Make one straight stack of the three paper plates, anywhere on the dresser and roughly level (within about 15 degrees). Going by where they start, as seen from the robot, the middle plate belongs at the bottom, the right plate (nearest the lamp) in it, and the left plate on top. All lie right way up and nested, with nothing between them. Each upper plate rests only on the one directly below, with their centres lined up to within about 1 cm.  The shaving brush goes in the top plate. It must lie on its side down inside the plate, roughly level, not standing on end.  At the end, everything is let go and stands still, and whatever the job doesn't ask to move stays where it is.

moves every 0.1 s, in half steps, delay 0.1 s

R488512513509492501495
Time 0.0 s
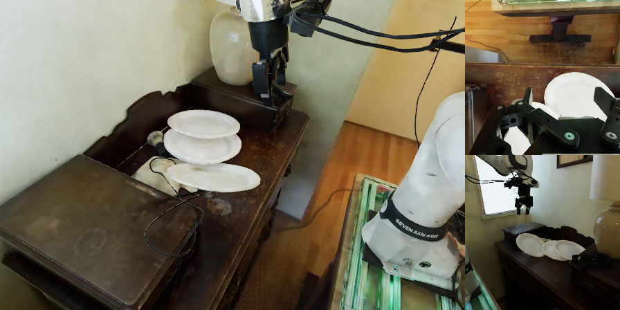C540 R531574390529596502459514410088e619481344

R476526523518484504495
R457546542532472508486
R446562551541462509491
R441570556546458510483
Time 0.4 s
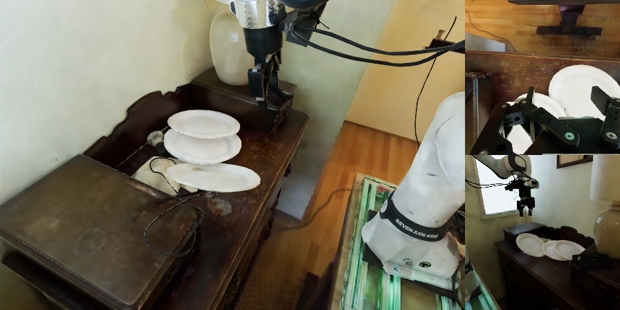C540 R525578395525595517468524408073e617481344

R437574558548458511491
R437572558549458513483
R436572558549458513491
R436570560549458513484
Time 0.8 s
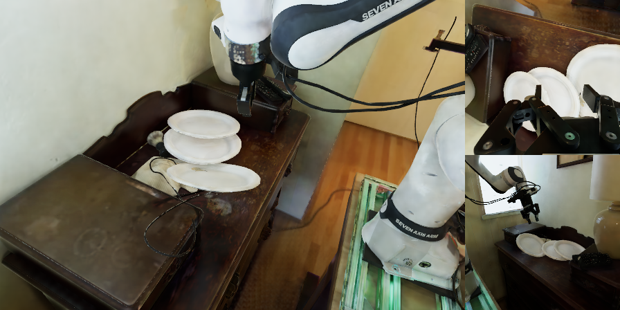C540 R515589405512588545488547412055e612481346

R436572560547458513491
R434574561545458514484
R432578560545458514491
R434598561538462512487
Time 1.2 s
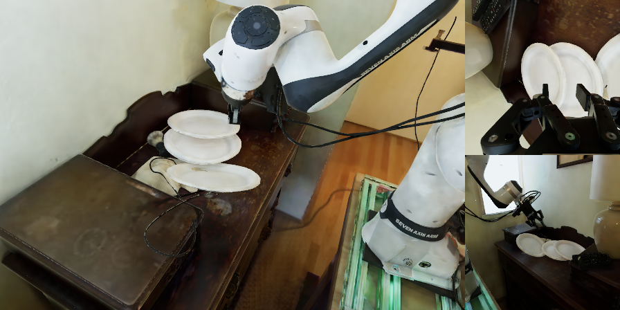C540 R506598415494573569503569427037e603482350

R436618560532468512494
R447620550518480509495
R453616542507490508500
R461586535504496505500
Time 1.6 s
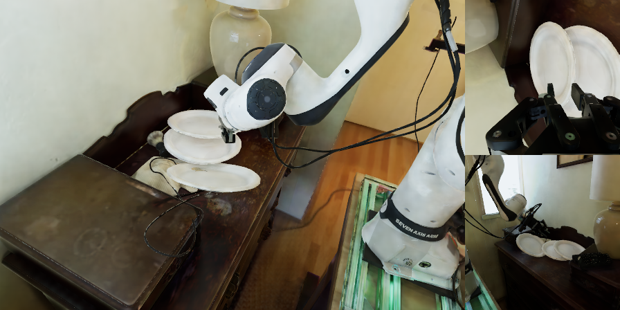C540 R501615422481563575510578438032e590485360

R470558529
R477532525
R484516520
R489504518
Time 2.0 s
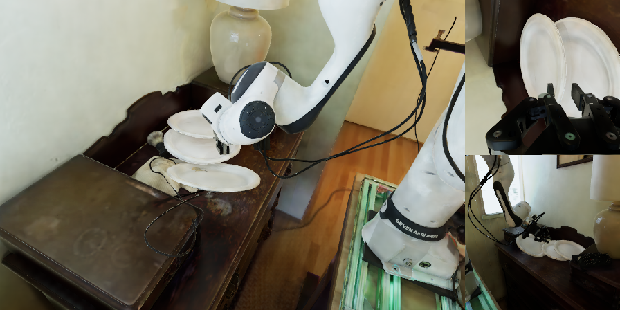C540 R498624424480563575511578438032e582489366

R493498515
R494496515
R494496515
R496496514
R496496514
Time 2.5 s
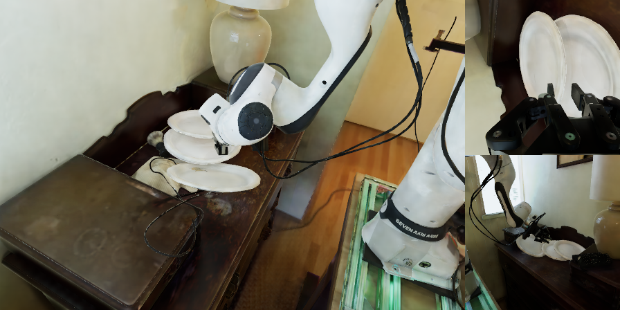C540 R497624424480562576510578438032e581490367

R498498511
R496500508
hold
hold
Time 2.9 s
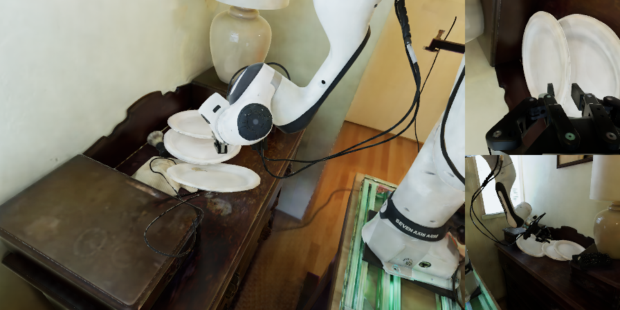C540 R497624426480561576509579439032e580490367

hold
hold
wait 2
R496518506
R492538513
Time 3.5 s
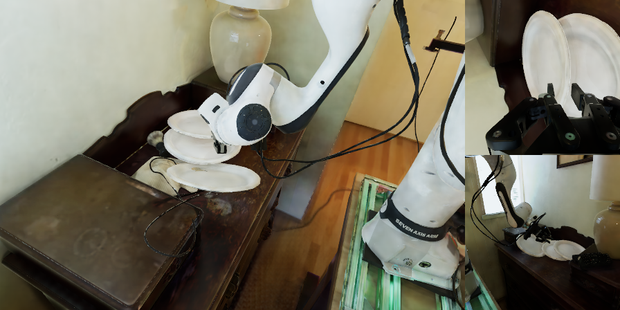C540 R497624426479561577509579439032e579491368

R488552525
R485562535500502500500
R483556542
R482548544
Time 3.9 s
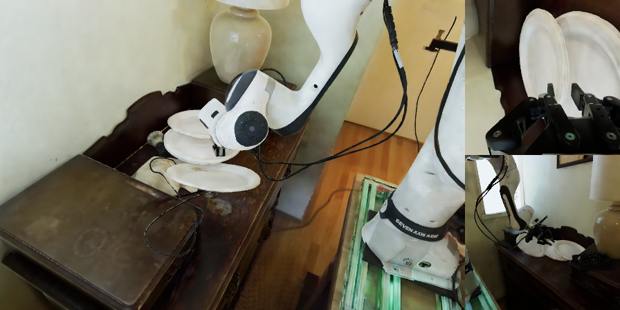C540 R496630430479560577509580440032e575494372

R482540544
R483534542
R485528535
R486524528
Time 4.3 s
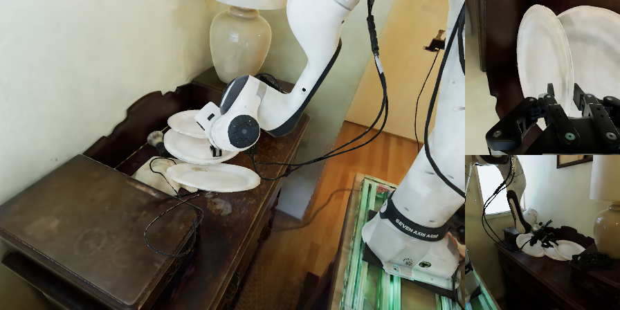C540 R494635437480560578509580441032e571499377

R489518518
R491514511
R495510504
R496508499
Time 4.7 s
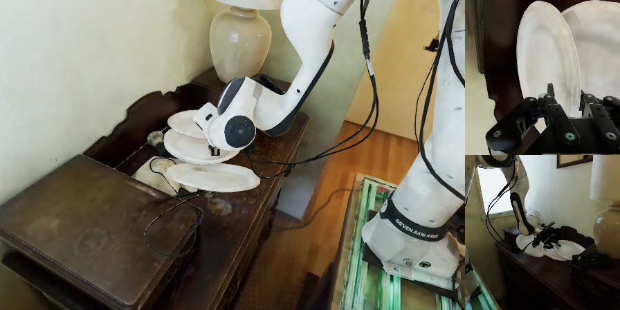C540 R493637440480560578509580441032e569501379

R498504494498498501493
R499500492498498501493
R499500492498498501469
R501500491498500501475
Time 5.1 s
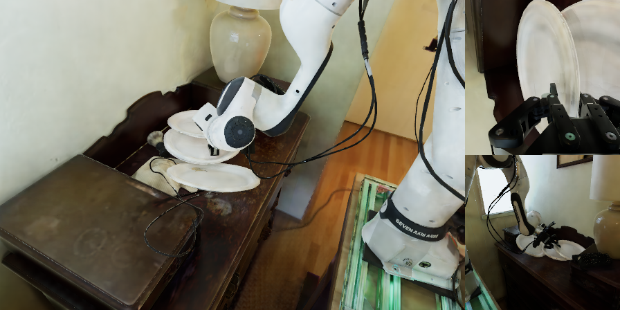C540 R492638440480559578509580441022e569501379

R501500491498500501477
R501500491498500501485
R501500491497500499485
R501500491497500499485
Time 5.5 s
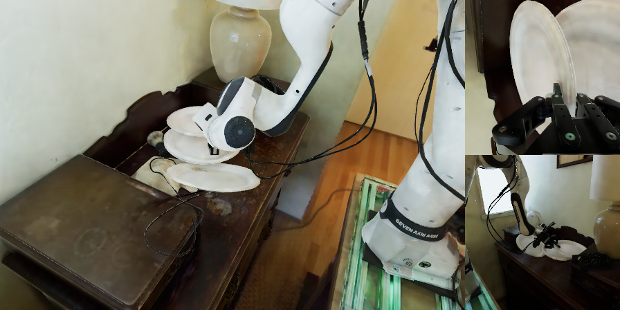C540 R492638440480559578509580441015e569501379

R501500491
R501500491
R501500491
R502500493
R504480492
R504458492
R505450465500498500490
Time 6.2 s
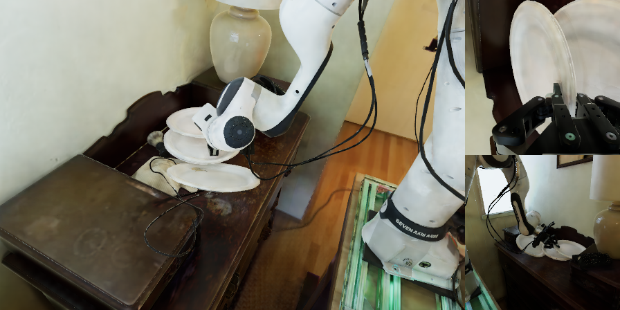C540 R492637439480561577508579440015e569500378

R506450439
R509460435
R513470434501498497490
R515474444
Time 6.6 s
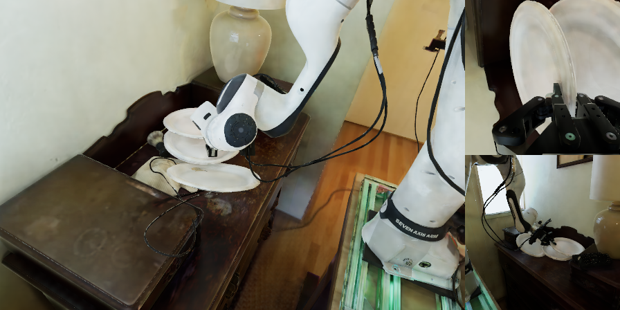C540 R491633429478562575507578438015e571497374

R516476454
R515476465506500498490
R515476476506500500490
R513476483506500500490
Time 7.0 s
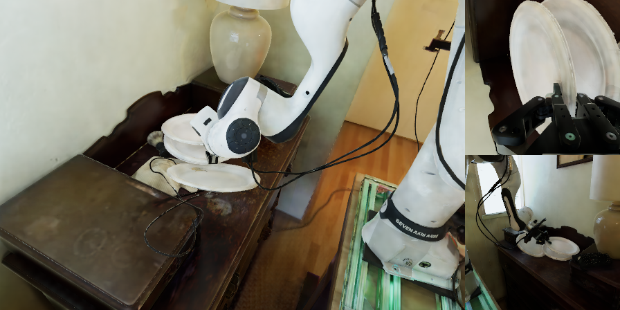C540 R492633422478563574508577437015e573495371

R512478487506502500490
R511478488506502500490
R508478487508502499490
R508478487509502501490
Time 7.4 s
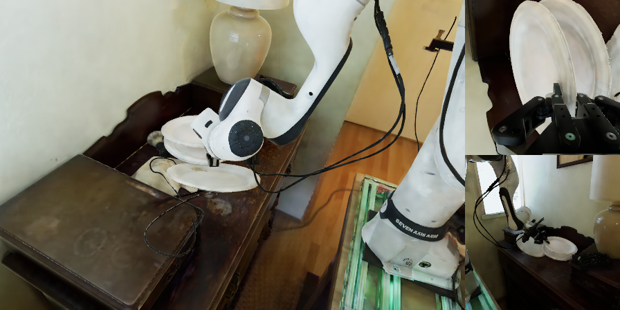C540 R492632419478564574508577436015e573494369

R508478487509502501490
R508480493507502502490
R509480501507504502490
R508480506507504502490
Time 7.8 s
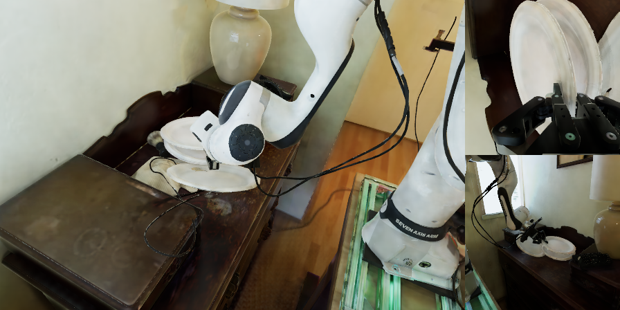C540 R492632416478563574509577437015e573494368

R509480507507504502490
R509482507507502502490
R507482508507502502490
R506484504505502502490
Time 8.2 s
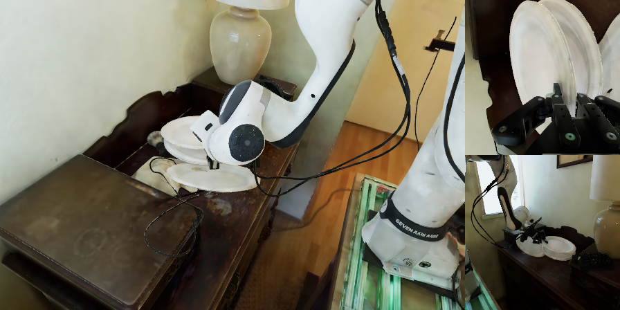C540 R493631417478562575508578438015e574494368

R503488501
R502492499
hold
hold
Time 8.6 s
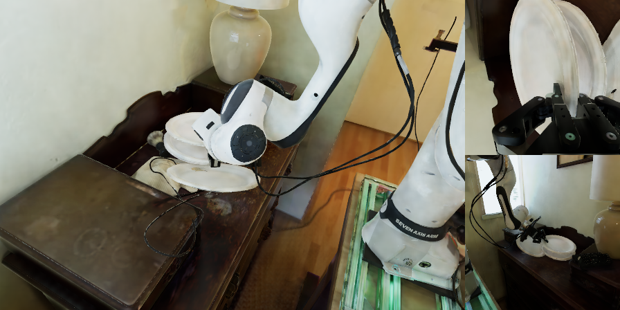C540 R493629417478561576507579439015e575493367

hold
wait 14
R496514499
R492526501496502501490
R487536500494502502490
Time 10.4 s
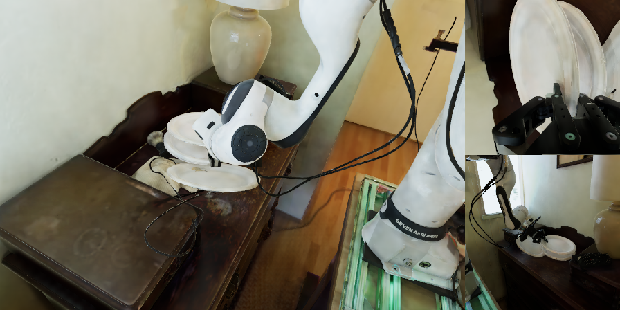C540 R494630417478561576507579439014e574493368

R484542501492502503490
R482544504493502505490
R482544508495500504490
R493534523
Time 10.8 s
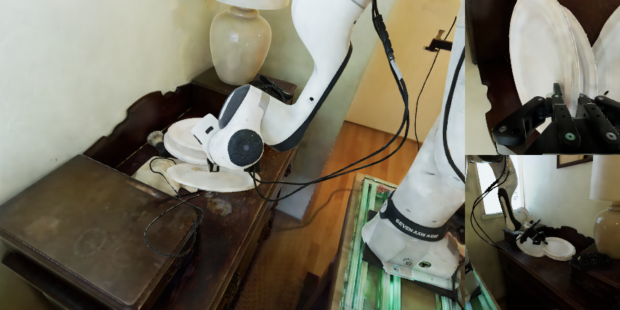C540 R493635416479563575505577436014e572495369

R502524537501498502490
R513516549
R518512553504498501490
R520510552
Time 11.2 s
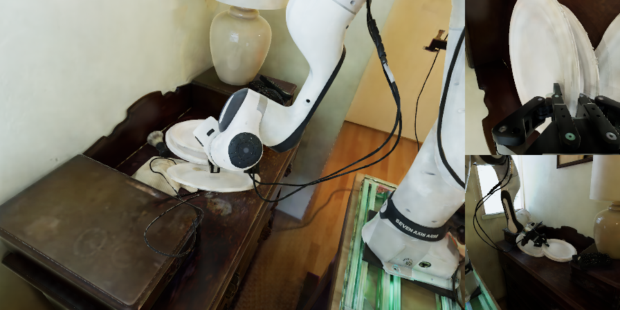C540 R495638421480562576504578437014e570497372

R523512549504496499490
R523512543
R524512538
R521510529
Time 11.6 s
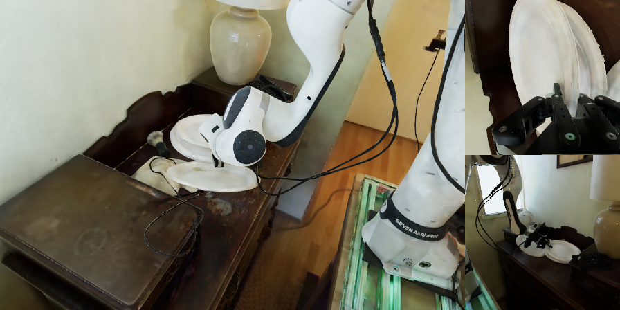C540 R498638428480560577505579439014e570498374

R517510519500498500490
R512510511
R508510506
R506508504
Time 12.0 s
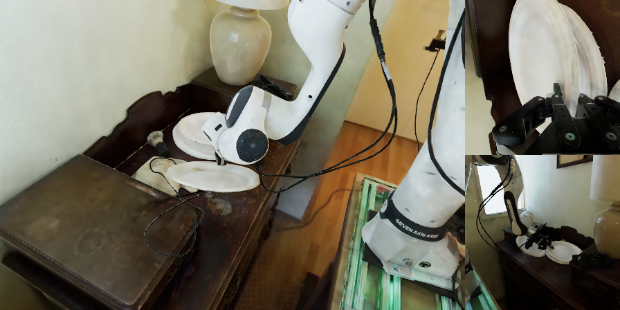C540 R499638430480560578505580440014e571498374

R506508504
R506508504
R506508504
R506508504
R505508502
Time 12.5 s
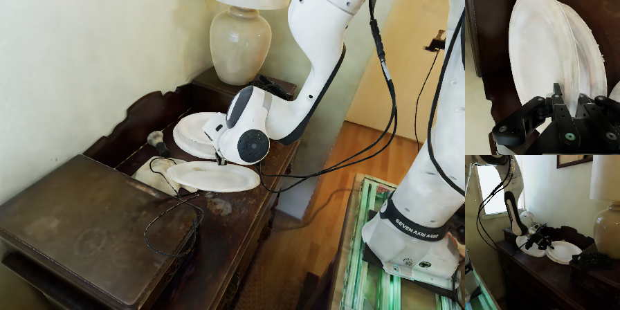C540 R499639430479559578506580440014e571498375

R503506501
R501504497
R499502496
R499502496
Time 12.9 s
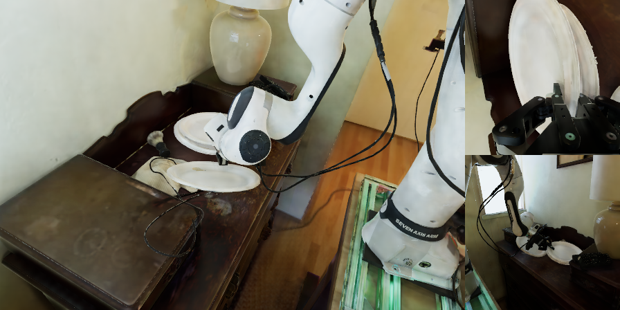C540 R500639431479559578506580440014e571498375

R499502496
R499502496
R499502496
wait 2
R500498500498500501514
R499496504498500501510
R505486490498500501510
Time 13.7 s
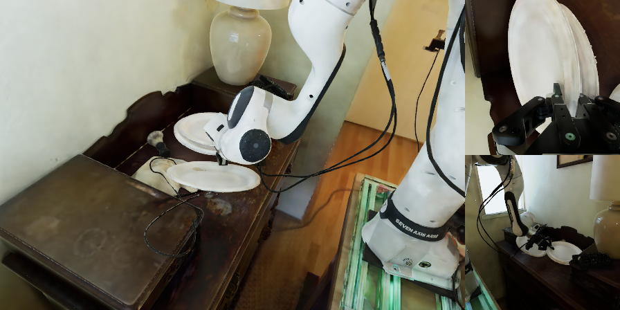C540 R500640430479561576506579438021e571498375

R508472480
R511458464
R515446450508500499500
R518422443508500499500
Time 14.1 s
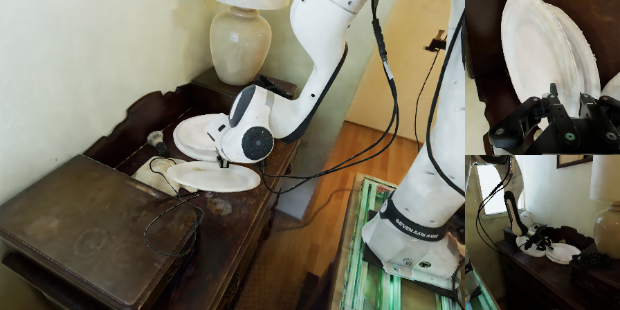C540 R501640426479563574506577436024e573496373

R520400440510500499500
R523364445510500499506
R525336449509498497506
R529340424505496496507
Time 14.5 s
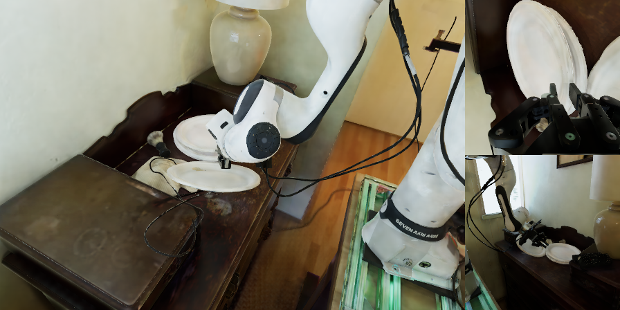C540 R501628417478564574504576435030e581490365

R533352400501496497500
R537390369497494497500
R538422353492492496500
R541446348490492495500
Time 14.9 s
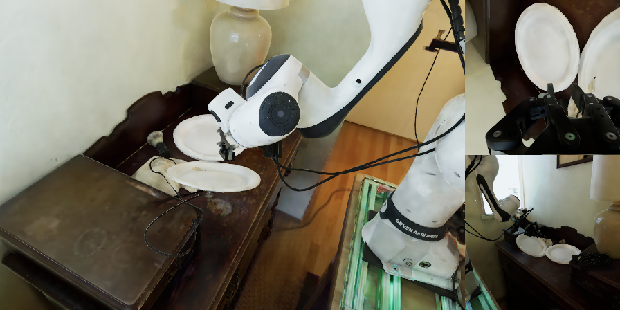C540 R502612399476569568504571430032e597483352

R539458351490492495500
R538462353490494495500
R536462354490494495500
R535470376492494496505
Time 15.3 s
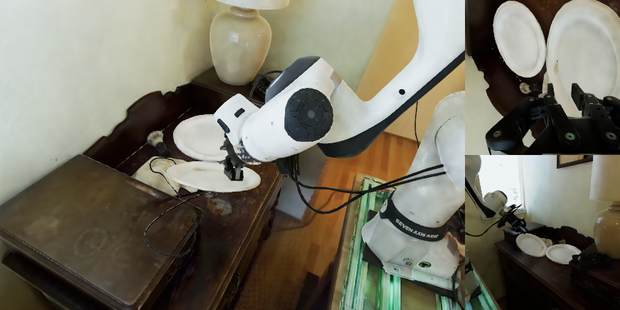C540 R504609374473576560505563422032e608482343

R535478399496494495505
R535492437502496493500
R534502463506498492500
R531504485507500491500
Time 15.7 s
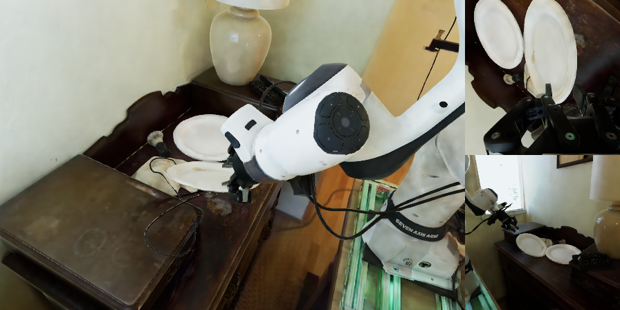C540 R506607359470579554507559419037e614482340

R530504494508500493500
R525502500508502493500
R524498502508502493500
R520496504509502495500
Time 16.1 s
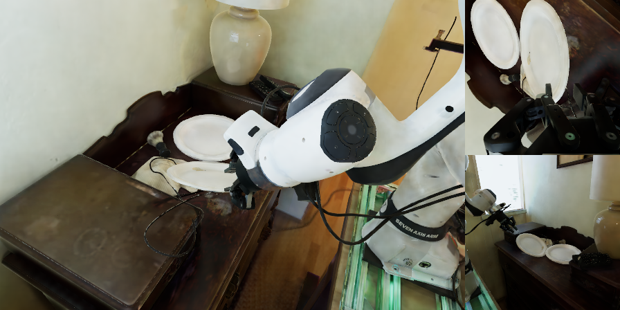C540 R507608358471579554508558419037e614482340

R520496504509502495500
R520496504509502495500
R520496504509502495500
R519494506509502495500
R515492507507502495500
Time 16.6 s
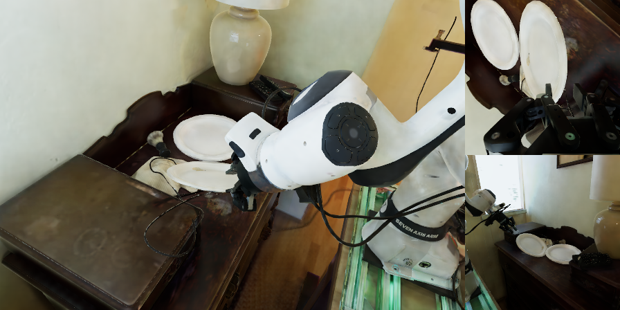C540 R508609357472578555508559420037e614482340

R509492507506502498500
R505494507
R502496506
hold
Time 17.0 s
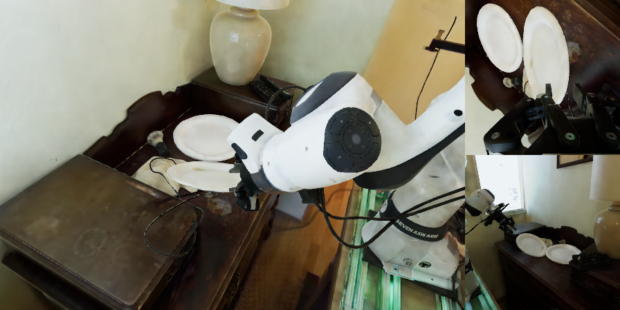C540 R509608358473577558508561421037e615482339

hold
hold
hold
R498524505501498497500
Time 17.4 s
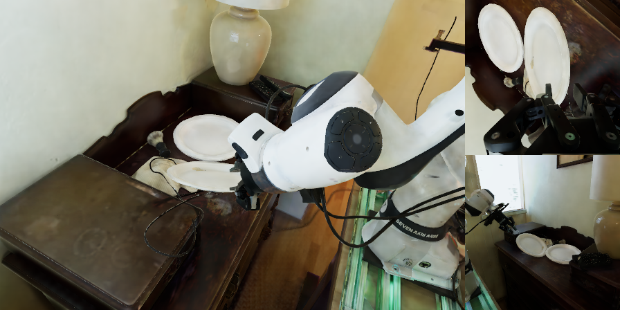C540 R509608358473577558508562422037e615482339

R495546510
R491564518502498495500
R486580522
R479578524
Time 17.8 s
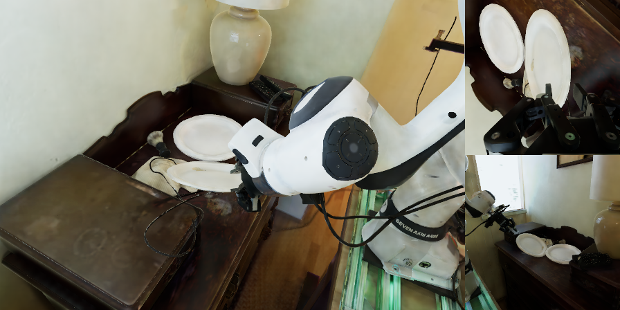C540 R511613361474576560511564424037e611482341

R471572525
R464562525494502502500
R462558524493500505500
R465552521493500505500
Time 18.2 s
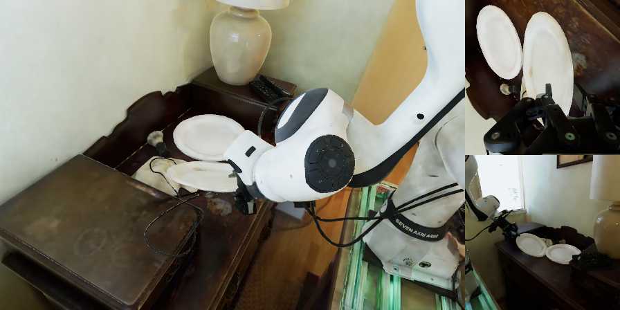C540 R509620366475575561512565425037e601482344

R468548517493502505500
R474542509492502503500
R477536506492502503500
R480528503493502505500
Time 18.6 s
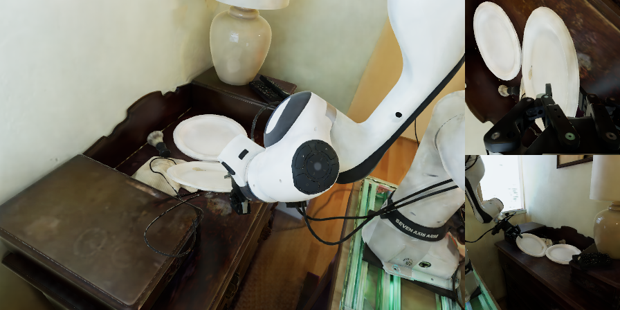C540 R507624369475576561513564425037e596483347

R481522500493502505500
R484518497493502505493
R486514496493502505493
R486514496493502505464
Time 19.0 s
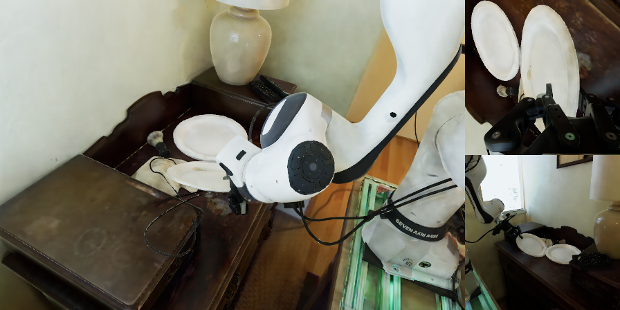C540 R507624369475576560513564424030e594483348

R486514496493502505470
R486514496493502505472
R488514496493502505482
R488514496493502505488
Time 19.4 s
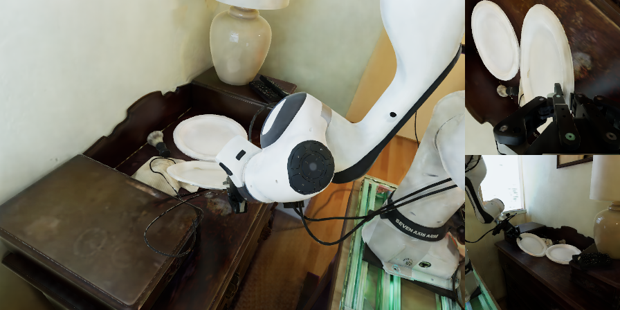C540 R507624369475576560512564424011e594483348

R488514496495500504489
R490512497494500502489
R494512496
R496510495
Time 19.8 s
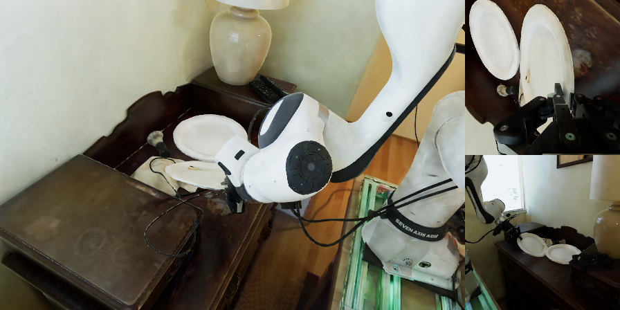C540 R505625369474576560510563423011e593484348

R501508496
R502506495
R504492482
R505478466
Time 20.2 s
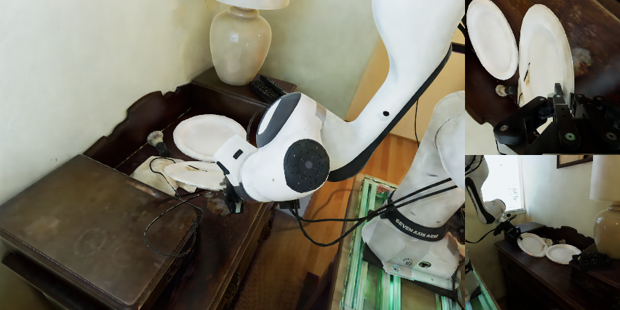C540 R505625369474577559510563423011e593484348

R507448459503500501490
R508420457509500501490
R509404465513498502490
R513394483520498502490
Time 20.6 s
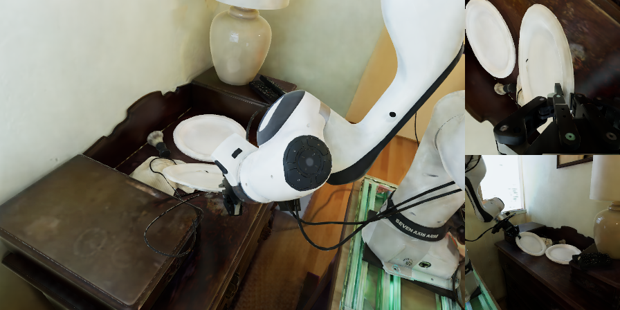C540 R504621363474578557509561421011e596483346

R518412504522500501490
R524436513519500500490
R529458515516502497490
R529470515513502495490
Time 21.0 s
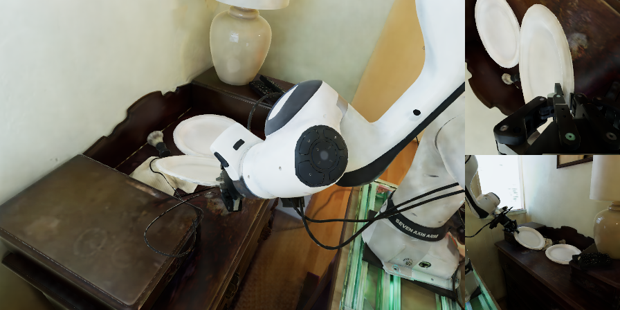C540 R502613361471575559508564423011e603482343

R528474514513502495490
R525474512511502496490
R520474510510502499490
R515478506508500499490
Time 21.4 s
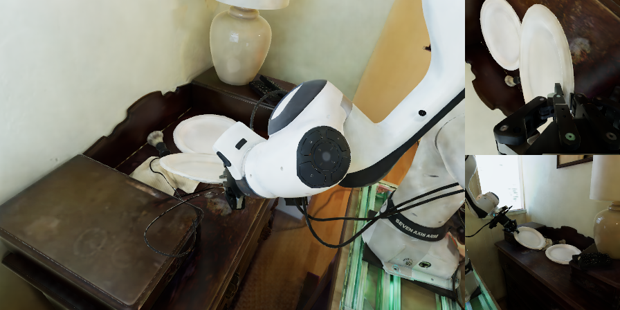C540 R505612362473574562509566425011e605482342

R508486504
R503494503
hold
R498504501
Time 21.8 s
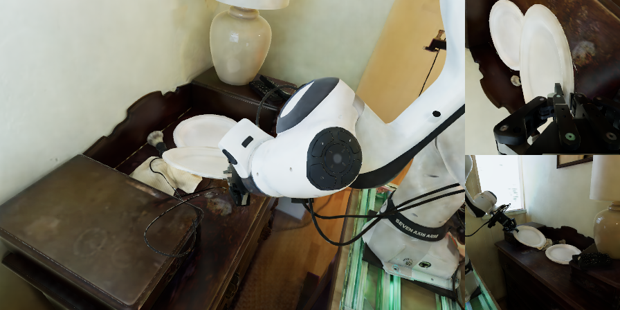C540 R506609363473572564509568427011e608482341

R497506499
R496506499
R496506499
R496506499
R496506499
R496506499
R496504499
R496502499
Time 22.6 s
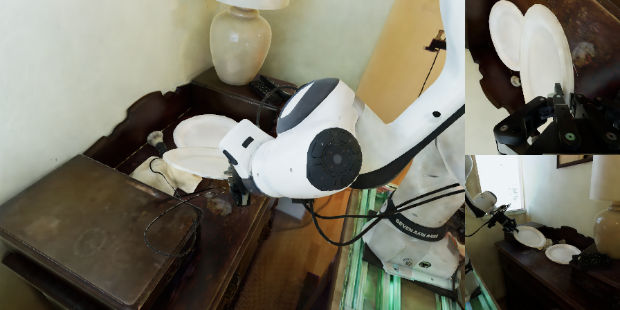C540 R506610363473572564509568427011e608482341

R494500500
R494500500
R496500501
hold
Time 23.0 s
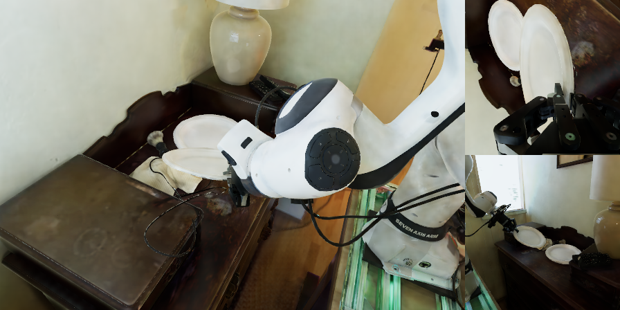C540 R506610363473572564509568427011e607482341

hold
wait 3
R498506526503500501490
R497514554507500502490
R495528595513498502490
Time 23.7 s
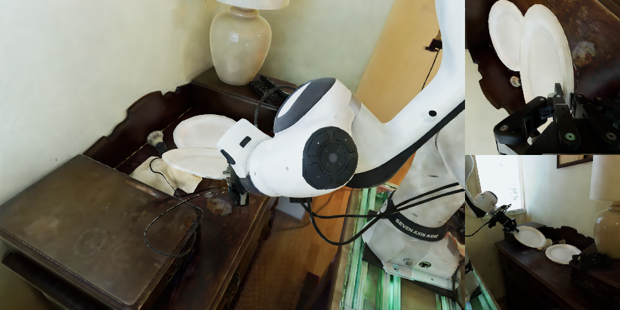C540 R505610366473571565510569428011e605482342

R496542622515500501490
R497554637515500501490
R498558640515500501490
R491558639516498503490
